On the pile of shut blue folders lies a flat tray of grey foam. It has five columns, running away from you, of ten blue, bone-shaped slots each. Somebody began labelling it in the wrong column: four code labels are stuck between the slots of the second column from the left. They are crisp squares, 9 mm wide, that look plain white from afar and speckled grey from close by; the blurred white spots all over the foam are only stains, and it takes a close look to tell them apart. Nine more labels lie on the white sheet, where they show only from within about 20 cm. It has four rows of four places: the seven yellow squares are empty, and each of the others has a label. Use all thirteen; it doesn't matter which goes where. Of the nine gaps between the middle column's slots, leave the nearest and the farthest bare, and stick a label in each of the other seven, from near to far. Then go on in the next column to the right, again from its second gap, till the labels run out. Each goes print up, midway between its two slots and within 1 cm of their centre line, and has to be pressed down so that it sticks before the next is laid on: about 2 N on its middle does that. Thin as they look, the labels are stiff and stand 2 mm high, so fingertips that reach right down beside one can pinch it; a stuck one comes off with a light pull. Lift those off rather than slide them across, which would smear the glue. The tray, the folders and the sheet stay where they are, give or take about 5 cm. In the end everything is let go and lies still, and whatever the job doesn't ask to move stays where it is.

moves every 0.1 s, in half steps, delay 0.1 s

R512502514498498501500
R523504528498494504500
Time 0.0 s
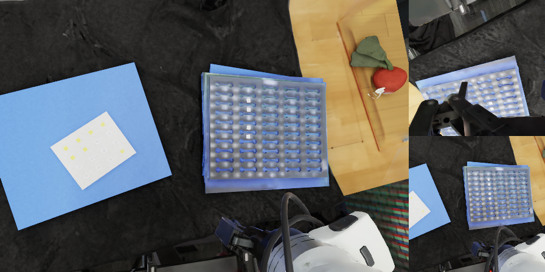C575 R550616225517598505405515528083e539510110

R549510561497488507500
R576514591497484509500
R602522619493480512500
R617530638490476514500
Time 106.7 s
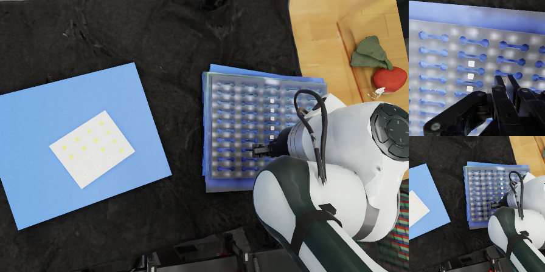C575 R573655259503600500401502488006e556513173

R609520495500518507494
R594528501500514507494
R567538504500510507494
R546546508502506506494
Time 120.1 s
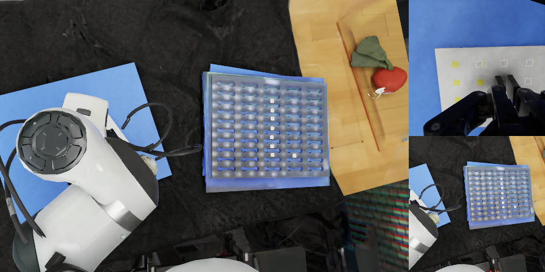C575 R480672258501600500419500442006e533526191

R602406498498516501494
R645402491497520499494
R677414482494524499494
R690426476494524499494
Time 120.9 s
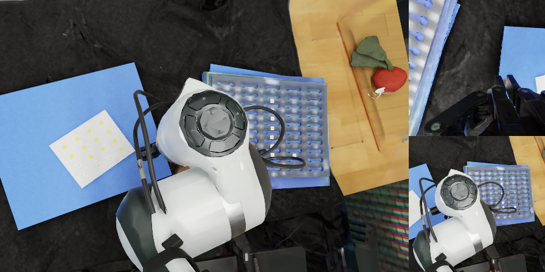C575 R523658262501600501407502463006e546515178

R678468479497526502494
R675470483498526504494
R672476485498526504494
R667482488498526504494
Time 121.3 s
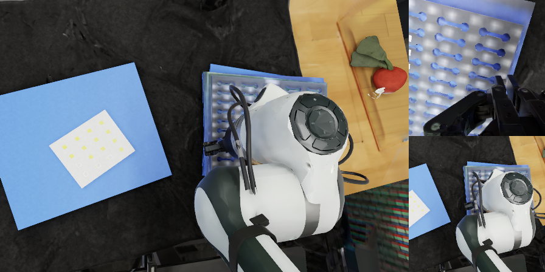C575 R553656262502600501403502478006e552514174

R655486492499524506494
R644490501499522506494
R626500506497520507494
R615508511497518507494
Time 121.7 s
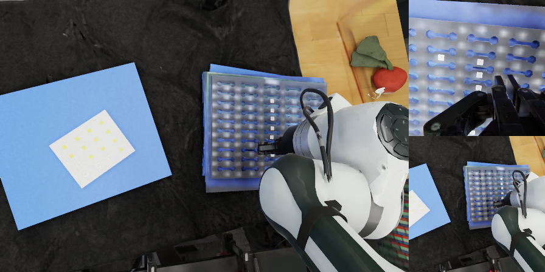C575 R579656260503600501400503492006e558514174

R594516512498516508494
R581522514498512508494
R556526513498508508494
R538532514498506508494
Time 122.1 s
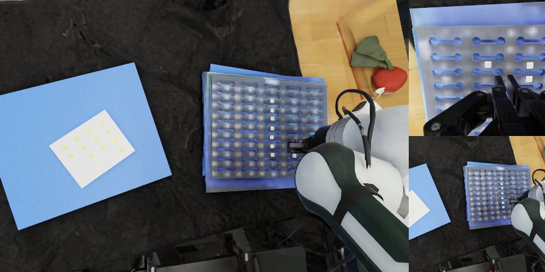C575 R596659260503600500400503501006e564517178

R517528515500502507494
R504522517500500507494
R498512516502498506494
R495502515503498505494
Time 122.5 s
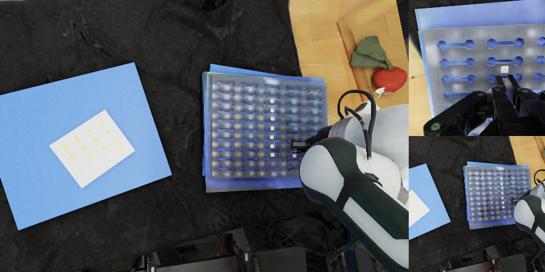C575 R600665260502600498400502503006e567520182

R496496512503498505494
R496492512503498505494
R496492512503498505494
R496492512503498505494
R496492512503498505494
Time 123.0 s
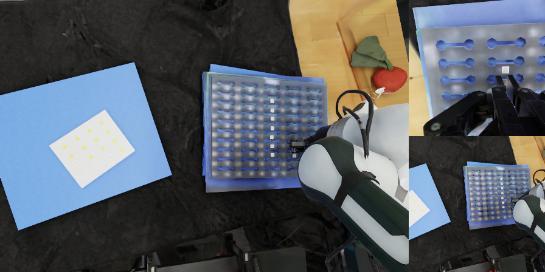C575 R600666260502600498400502503006e567521182

R496492512
R497494507
R497496502
hold
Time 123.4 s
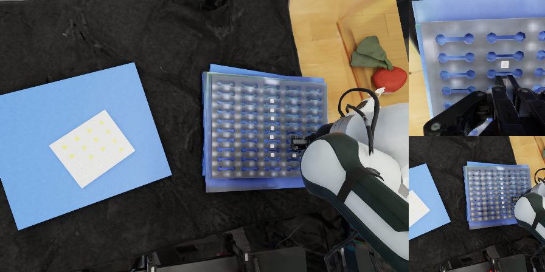C575 R600665262501600500400501503006e567521182

hold
hold
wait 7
R501500497498500501514
R499498498498500501505
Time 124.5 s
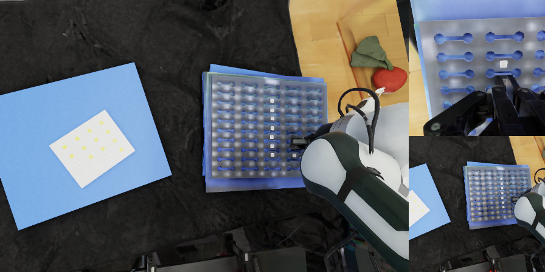C575 R599665262500600500400500502006e567521182

R500498500500500500510
hold
hold
hold
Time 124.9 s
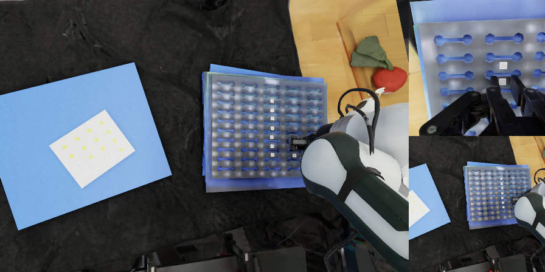C575 R599665261500600500400500502016e567521182

hold
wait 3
R500498500500500500484
R500498500500500500484
R500498500500500500486
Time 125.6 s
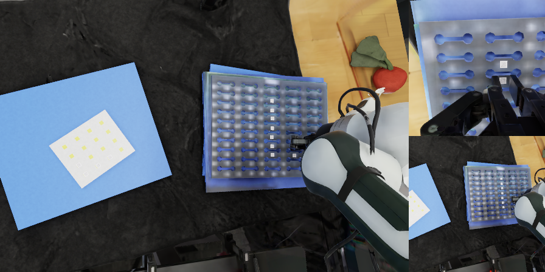C575 R599665262500600500400500502009e567521182

hold
R500506500
R500510500
R501516502
R501522502
R501526502
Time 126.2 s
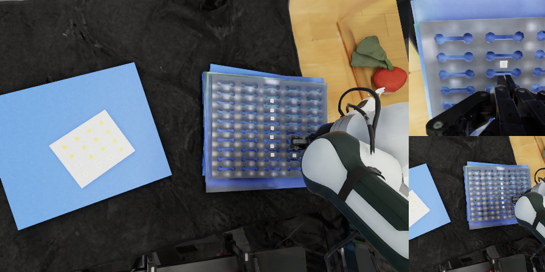C575 R599665262500600500400500502000e567521182

R502530503
R502532503
R502538503
R502542503
R500500500
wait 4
R497484499
R494468499
R459454496500494500500
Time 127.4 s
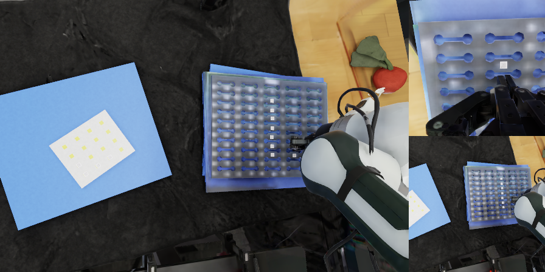C575 R599665262500600500400500502000e567521182

R424444490498490501500
R374446482498482501521
R338450475497478499521
R314462469499476498518
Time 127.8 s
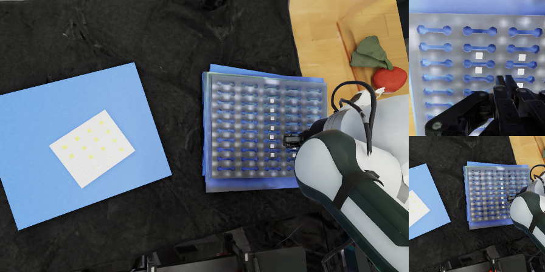C575 R588659263499600500400499495007e563518178

R307470464499476498509
R311478464501476497500
R318484464499476496500
R323490468501476497500
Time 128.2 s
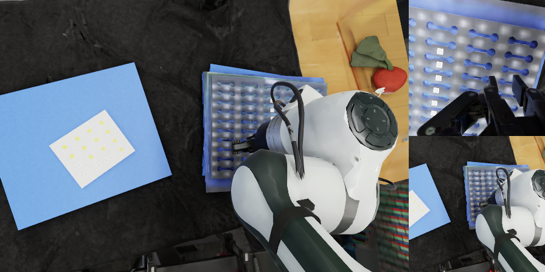C575 R558655261498600499402498480021e554513173

R327496473502476496500
R329502476502476496500
R328506479502476496500
R329512483504476495500
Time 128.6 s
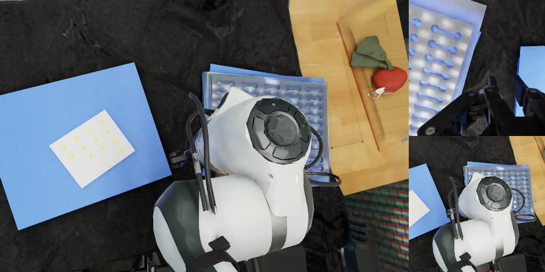C575 R528654257497600498406497467021e546512171

R329518488504476495500
R334528494504476495500
R339536503502478496500
R355544509502480499500
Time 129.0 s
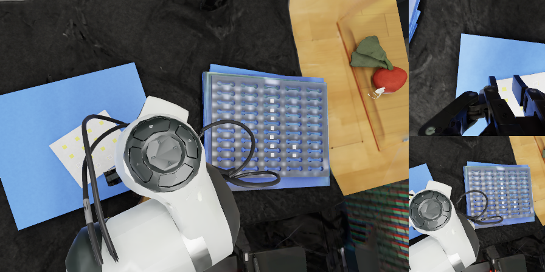C575 R502654252499600499411499454021e540513173

R369550512502482499500
R389556513502486499500
R403560513502488499500
R426564518502492499500
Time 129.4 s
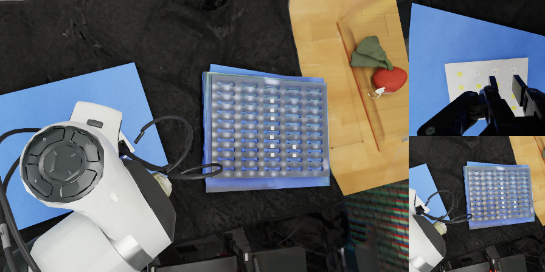C575 R482659251499600499417499445021e535518180

R442568521503494498500
R463564524
R479560526
R486548526
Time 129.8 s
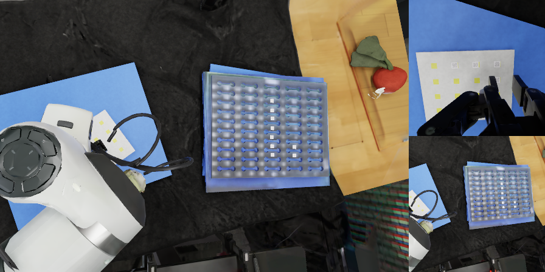C575 R474666251500600498419498441021e532523187

R490540525
R495522518
R498510508506502498500
R499506506506502498500
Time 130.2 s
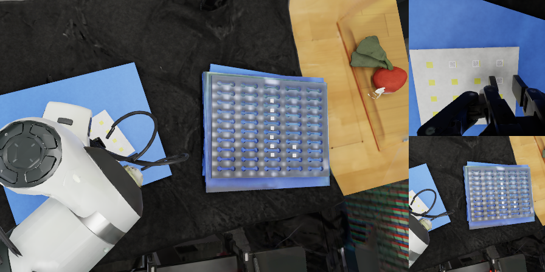C575 R474670252500600497419498441021e531526190

R499504506506502498500
R499504506506502498500
R499504506506502498500
R499504506506502498500
R499504506506502498500
R501506504
R502506503
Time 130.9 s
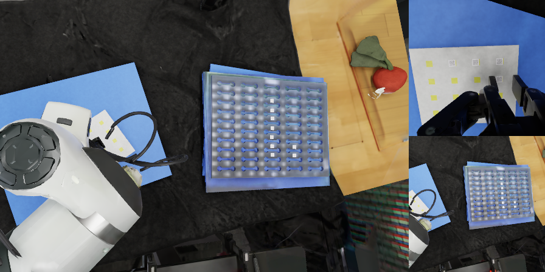C575 R473670253500600498418499442021e531526190

R503504501
R504504499
R503502498
hold
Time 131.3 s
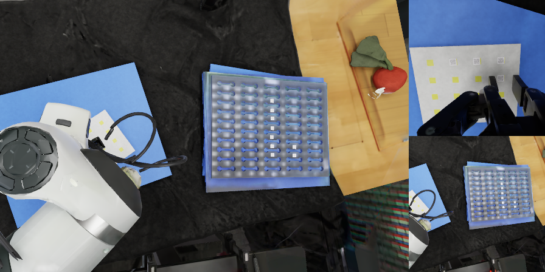C575 R473670253500600500418500442021e530526190

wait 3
R501506502
R501512502
R501514502
R501518502
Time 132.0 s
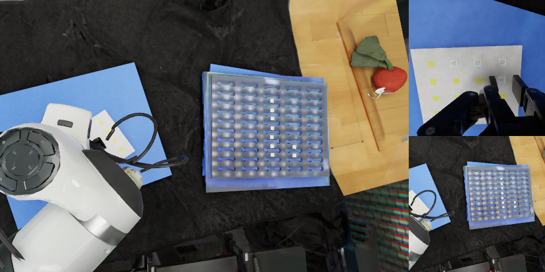C575 R474671253500600500418500442021e530526190

R498522501
R497524502
R496526501
R495528503
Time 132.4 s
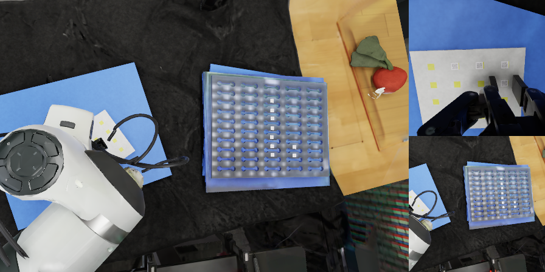C575 R474672253501600500418501442021e530526190

R494532502
R500500500500500500500
hold
hold
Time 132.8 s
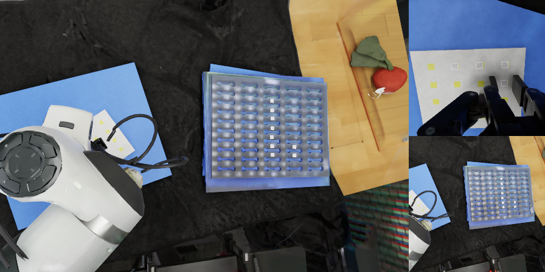C575 R474672253501600501418501442021e530526190

hold
R500502500500500500493
R500504500500500500493
R500504500500500500481
R499504498500500500486
R501504497500500500489
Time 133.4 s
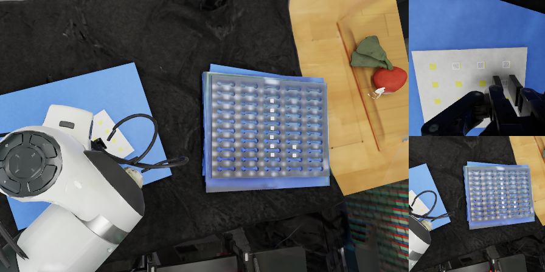C575 R474672253501600501418501442008e530526190

R501504497500500500494
R499504498500500500494
R499504498500500500494
R501504497
R499504498
R499504498
R499504498
R501486497
R501470497
R527442501500504500494
R555418504498508501494
R610408507497516499494
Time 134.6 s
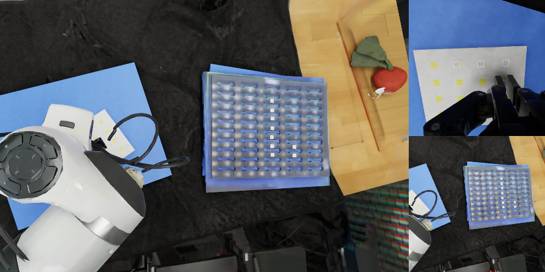C575 R475670254500600502418502443006e531525189

R654410504494520499494
R683424502494524499494
R692436498494524499494
R694450497494524502494
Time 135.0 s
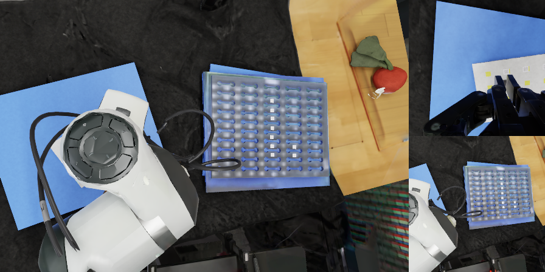C575 R496660258501600503412502453006e538518181

R690458497494524502494
R686466500494524502494
R683472502495524503494
R679476502495526503494
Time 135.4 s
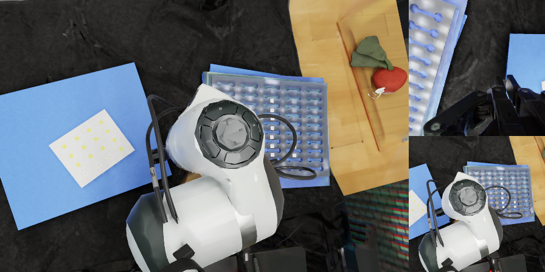C575 R527656261502600502406502467006e546514175

R678480505495526503494
R675484507495524503494
R672488511494524506494
R664494517496524508494
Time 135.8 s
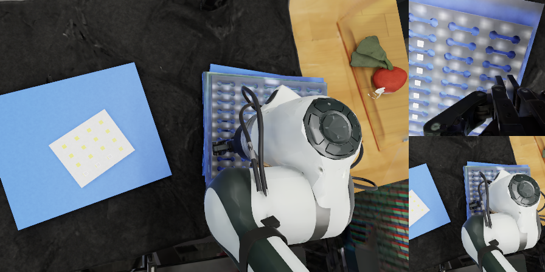C575 R557655262503600502402503481006e552513173

R657500524496522508494
R639510526494520509494
R626518528494518509494
R604526527494514509494
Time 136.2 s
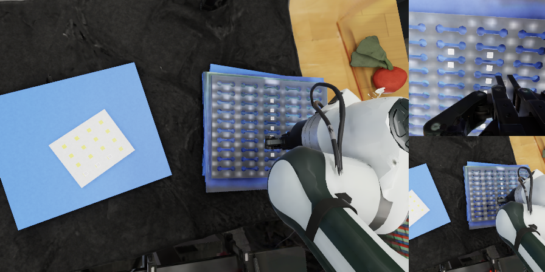C575 R583655263504600502400504495006e559515175

R590530527494512509494
R564536525494508509494
R546540523494506509494
R523536521497502509494
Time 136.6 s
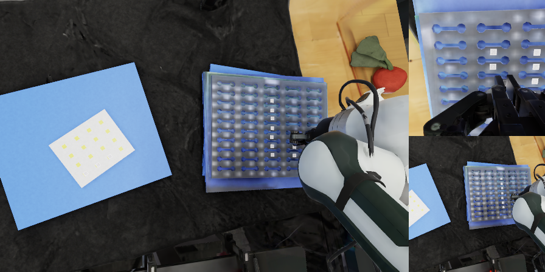C575 R598660264504600501400504502006e564519180

R508532519497500509494
R499522517498498508494
R498514518500498507494
R498506518500498507494
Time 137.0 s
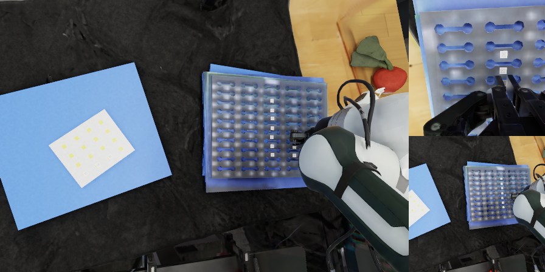C575 R600665264503600499400503503006e567522184

R498502518502498506494
R498500518502498506494
R499500517502498506494
R499500517502498506494
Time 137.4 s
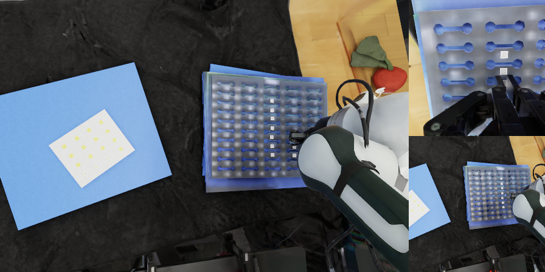C575 R600665265502600499400503503006e567522184

R498500516502498506494
R498500508
R498500504
hold
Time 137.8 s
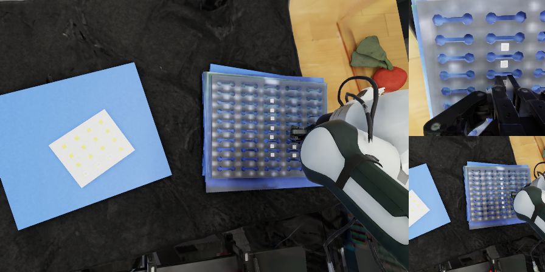C575 R600665267501600501400501503006e568523185

R498498497
R497498495
R497498495
R498498497
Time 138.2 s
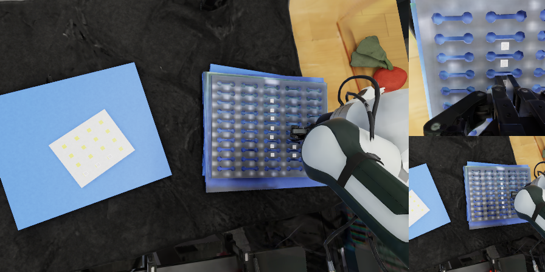C575 R600665267500600500400500502006e568523185

hold
hold
hold
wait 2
R499498498500500500514
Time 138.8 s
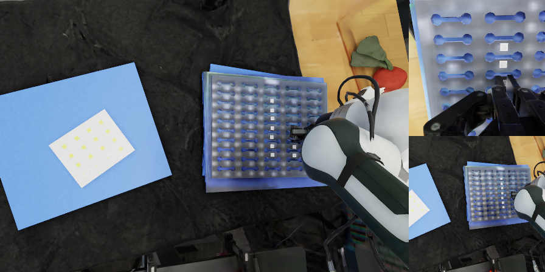C575 R599665267500600500400500502006e568523185

R499498498500500500505
R501496502500500500510
R501496504
R501496504
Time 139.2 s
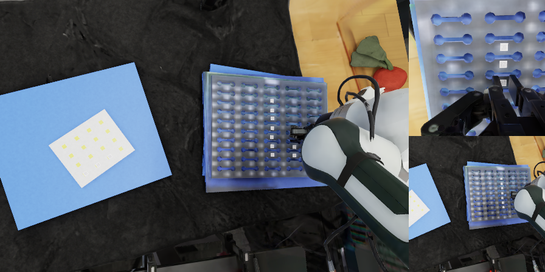C575 R599665267500600500400500502014e568523185

R499496503
hold
hold
hold
R500500500500500500483
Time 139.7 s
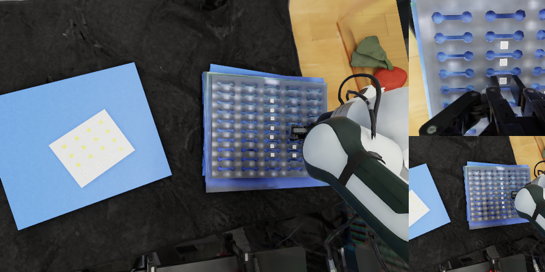C575 R600665267500600500400500502016e568523185

R500500500500500500483
R500500500500500500486
hold
R501504502
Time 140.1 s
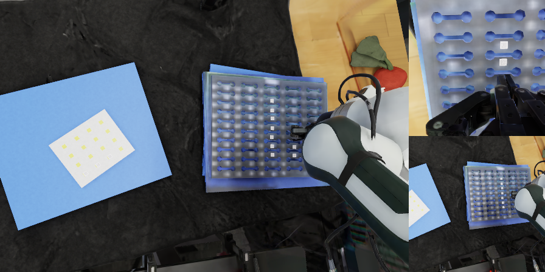C575 R599665267499600500400499502000e568523185

R501510502
R502516503
R502522503
R501526504
R501528504
R502532506
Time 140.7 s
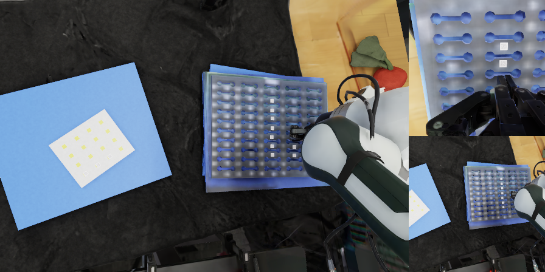C575 R599666267499600499400499502000e568523185

R502538506
R502542506
R502546506
R500500500
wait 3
R497484499
R494468499
R461452495500494500500
R426440489500488500500
R375444481500480500521
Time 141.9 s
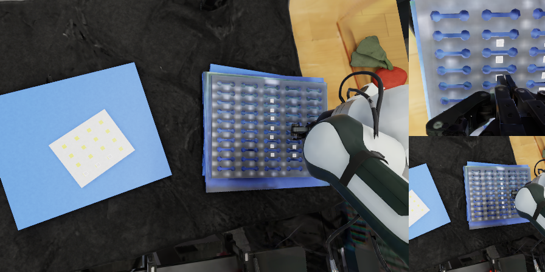C575 R599663268499600500400499502000e567523184

R340450471499474498521
R318464464499470498518
R312472461498470497510
R315482459499472496500
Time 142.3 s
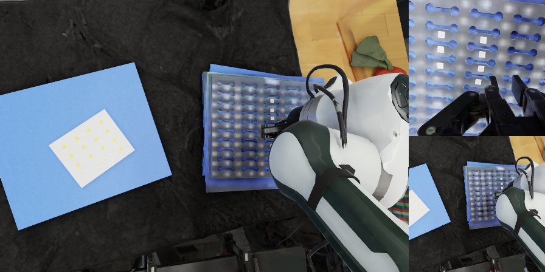C575 R573656268498600500401498486020e559517179

R321488460501472494500
R327494463501472494500
R330500468503472493500
R334508473504470492500
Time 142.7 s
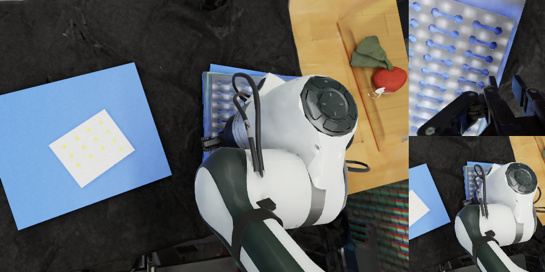C575 R543654263497600498405496470021e551514175

R334514477506470494500
R342522482506472494500
R351530488507474496500
R365540495505478497500
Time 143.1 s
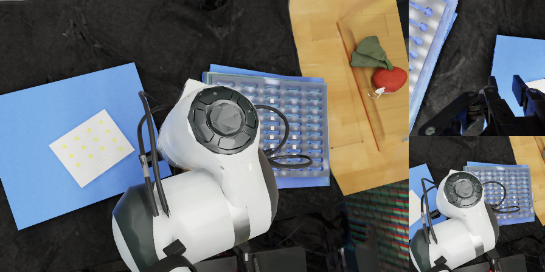C575 R516654258499600497411498455021e544514175

R375548503506480498500
R395556511506484498500
R409562514506486498500
R431568519506490501500
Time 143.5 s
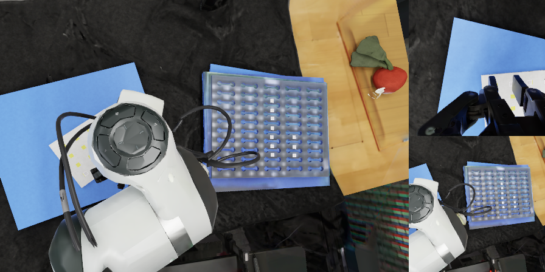C575 R497659255500600497416499445021e539517179

R449570524506494501500
R470564527506496501500
R483558528
R490546528506500498500
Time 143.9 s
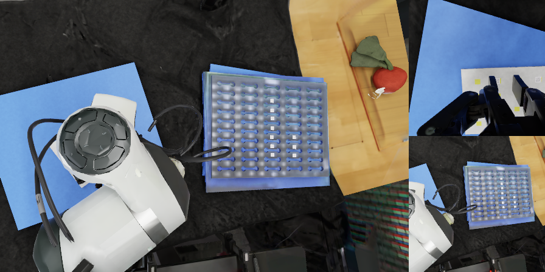C575 R490666255499600497419498442021e537521186

R491536527506502498500
R495520518506502498500
R498508508508500497500
R500504507508500497500
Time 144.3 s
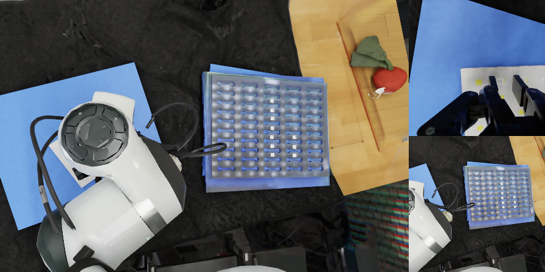C575 R490670256499600496419497442021e537524189

R500504507508500497500
R500504507508500497500
R500504507508500497500
R500504507508500497500
R501504504506502498500
R501504502
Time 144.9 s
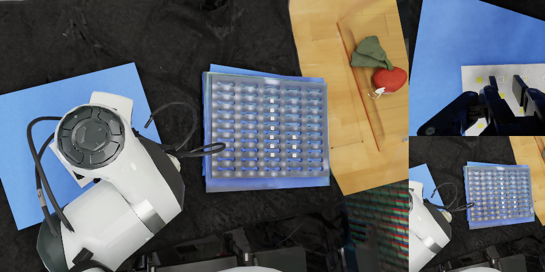C575 R489670257500600498419499441021e536524189

R502504499
R503502498
hold
hold
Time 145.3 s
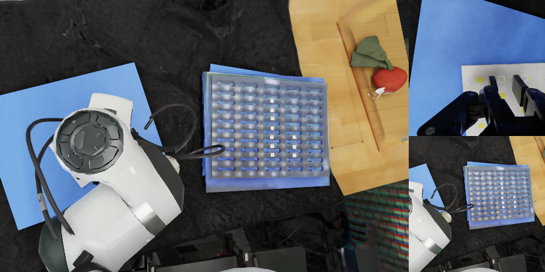C575 R489670257500600500419500442021e536524189

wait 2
R500504500
R501510502500498500500
R501512502
R499518503
R497524502
R496526501
